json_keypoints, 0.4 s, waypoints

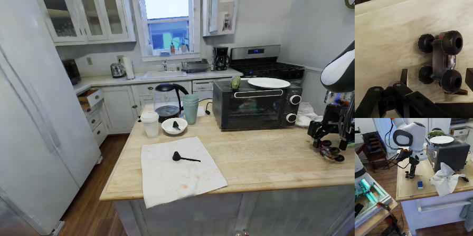R 300 -228 26, -13 17 -98, 79 61 0, 78. Camera 316 473 417, 71 -53 -46, -63 -77 -7
{"arm": {"points": [315.0, -248.3, 143.0, 260.8, -257.5, 25.6, 338.2, -197.7, 26.0]}}

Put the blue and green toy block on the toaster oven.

{"arm": {"points": [317.2, -250.8, 156.8, 259.0, -263.1, 39.4, 344.3, -197.3, 39.7]}}
